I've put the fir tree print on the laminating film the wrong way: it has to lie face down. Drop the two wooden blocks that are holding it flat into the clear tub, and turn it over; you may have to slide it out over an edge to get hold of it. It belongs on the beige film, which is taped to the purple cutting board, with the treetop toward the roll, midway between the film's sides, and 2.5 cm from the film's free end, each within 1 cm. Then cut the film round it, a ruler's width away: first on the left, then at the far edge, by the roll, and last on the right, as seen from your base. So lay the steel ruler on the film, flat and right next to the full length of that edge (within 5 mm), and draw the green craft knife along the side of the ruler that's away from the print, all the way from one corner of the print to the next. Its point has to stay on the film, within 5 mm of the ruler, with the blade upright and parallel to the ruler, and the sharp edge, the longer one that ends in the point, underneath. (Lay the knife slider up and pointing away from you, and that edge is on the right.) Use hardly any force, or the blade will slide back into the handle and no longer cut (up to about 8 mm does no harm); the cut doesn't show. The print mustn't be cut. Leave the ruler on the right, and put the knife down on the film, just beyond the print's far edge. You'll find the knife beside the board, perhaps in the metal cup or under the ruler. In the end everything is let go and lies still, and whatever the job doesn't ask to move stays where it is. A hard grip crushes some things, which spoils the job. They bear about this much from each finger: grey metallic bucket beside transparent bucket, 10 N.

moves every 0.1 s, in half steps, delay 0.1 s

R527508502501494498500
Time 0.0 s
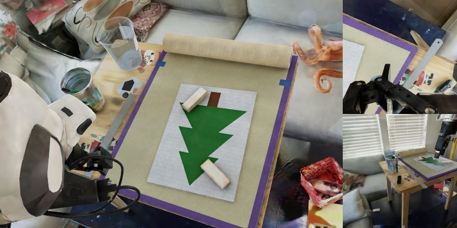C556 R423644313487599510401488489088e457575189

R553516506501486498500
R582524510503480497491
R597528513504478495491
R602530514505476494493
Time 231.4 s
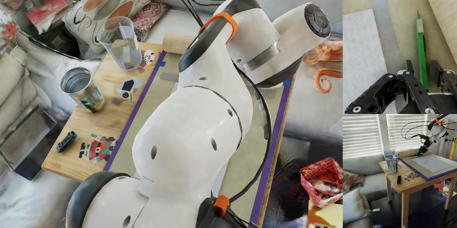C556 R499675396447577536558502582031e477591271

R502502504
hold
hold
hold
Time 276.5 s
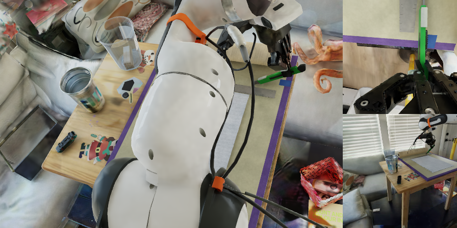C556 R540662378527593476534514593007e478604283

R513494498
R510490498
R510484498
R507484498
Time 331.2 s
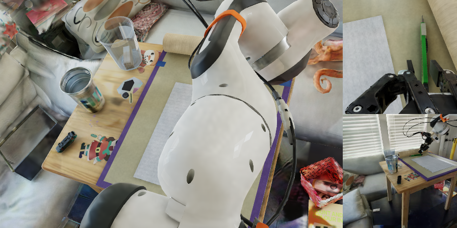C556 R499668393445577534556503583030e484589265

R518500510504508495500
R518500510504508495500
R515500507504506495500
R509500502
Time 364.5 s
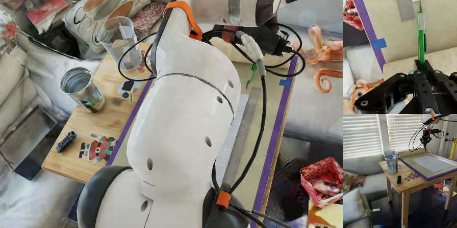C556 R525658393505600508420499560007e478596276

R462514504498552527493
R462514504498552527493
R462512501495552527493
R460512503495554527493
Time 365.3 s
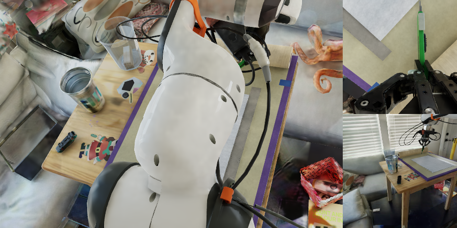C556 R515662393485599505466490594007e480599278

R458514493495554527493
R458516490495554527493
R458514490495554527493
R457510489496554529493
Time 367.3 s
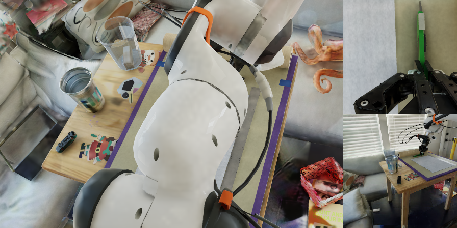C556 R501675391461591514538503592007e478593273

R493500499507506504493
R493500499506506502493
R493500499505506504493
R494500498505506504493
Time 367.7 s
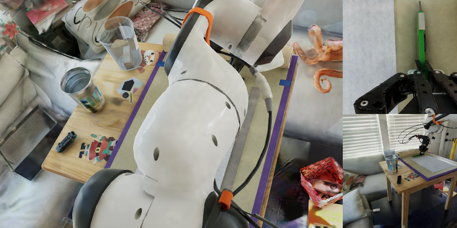C556 R501675391461591515539502592007e478593273

R494500495505506504493
R494500492
R495500490
R498500493
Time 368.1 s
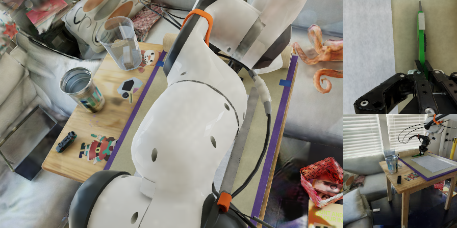C556 R500675391460590517542501591007e478592272

hold
hold
R503502503
R502502504
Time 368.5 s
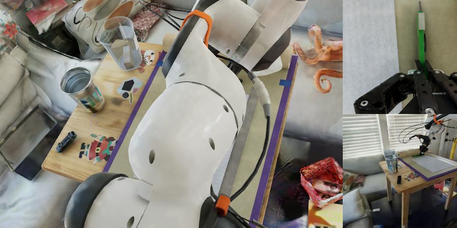C556 R500675390460590517542501591007e477591271

R502502504
R502502504
R502502504
R502502504
R502502504
R502502504
R502502504
R502502504
R502502504
R502502504
R500500503
R500498503
R500498503
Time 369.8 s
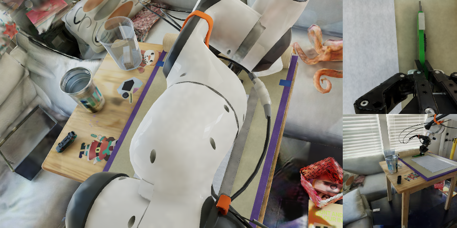C556 R500675390460590517541501591007e477591271

hold
R499500502500500500521
R499500502500500500521
R498500499500500500519
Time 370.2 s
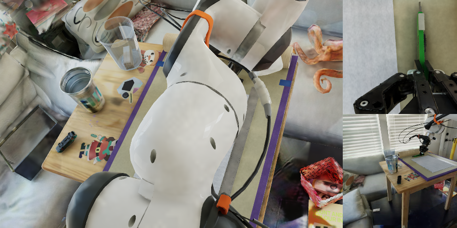C556 R500675391460590518541500591017e477591271

R498500499500500500511
hold
hold
hold
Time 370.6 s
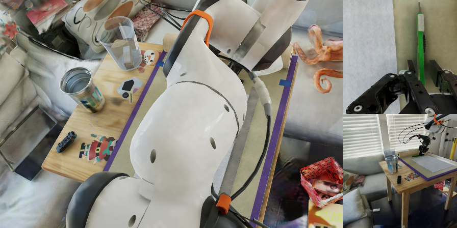C556 R500675391460590518541500591028e477591271

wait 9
R501488498
R501474498
R502444494
R504416493
R496384478
R489364467
R483370456494500500500
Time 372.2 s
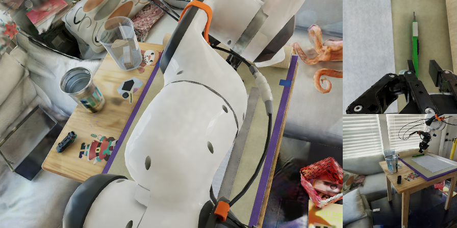C556 R501665391460590520541498591028e477590269

R480382450493500499500
R486424458493500499500
R495462469491502498500
R501490477491502498500
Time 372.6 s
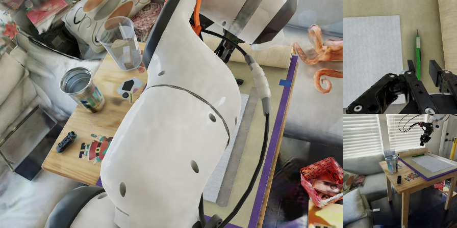C556 R498648388459589521541497591028e475585264

R503504481490502496500
R503504481490500496500
R504504483491500498500
R503500487493500499500
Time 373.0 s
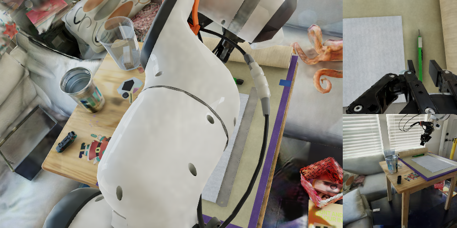C556 R498647386459589519541499591028e475585264

R504498493
R503496497
R503494500
R503496503
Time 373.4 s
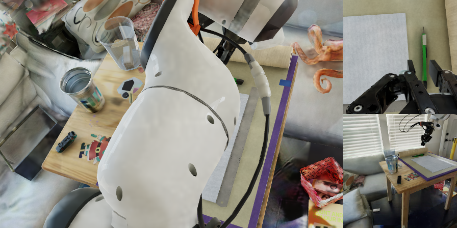C556 R498648385460590517541501591028e475585264

hold
hold
R499502504
R499502504
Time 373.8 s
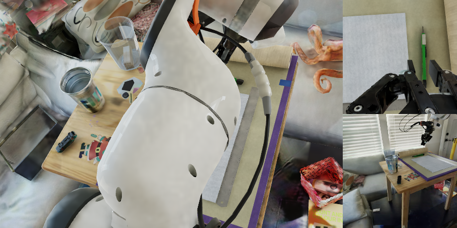C556 R498647385460590517541501591028e475585264

R499502504
R499502502
hold
hold
hold
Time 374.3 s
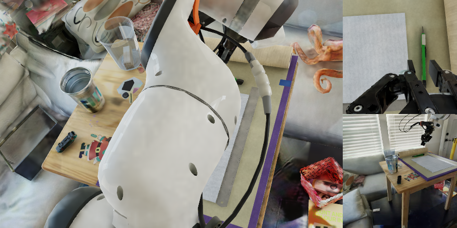C556 R498647385460590517541501591028e475585264

hold
hold
hold
hold
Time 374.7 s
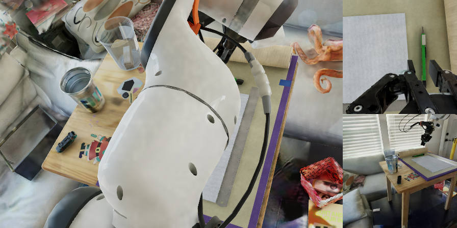C556 R498647385460590517541501591028e475585264

hold
hold
hold
hold
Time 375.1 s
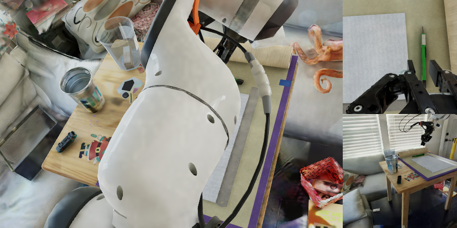C556 R498647385460590517541501591028e475585264

hold
hold
hold
hold
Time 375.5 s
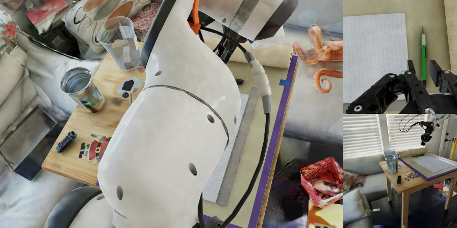C556 R498647385460590517541501591028e475585264

done
